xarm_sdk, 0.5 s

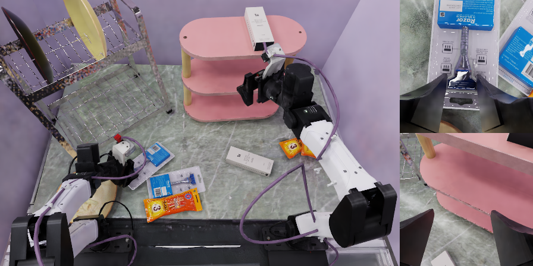R 401 -162 302, 83 49 -27, 51 -86 0, 80. L 227 229 43, 53 -58 -61, -67 -73 11, 42. Camera -176 11 958, 52 -2 -85, -2 -100 1
right.set_servo_cartesian([401.1, -162.4, 302.3, -179.9, -74.2, 30.3])
right.set_gripper_position(774)
left.set_servo_cartesian([227.5, 229.2, 43.4, 169.7, -51.6, -34.5])
left.set_gripper_position(410)

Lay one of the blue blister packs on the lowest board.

right.set_servo_cartesian([401.2, -162.4, 298.5, -179.2, -73.4, 29.7])
right.set_gripper_position(775)
left.set_servo_cartesian([246.3, 230.5, 77.7, 175.7, -55.3, -39.5])
left.set_gripper_position(5)
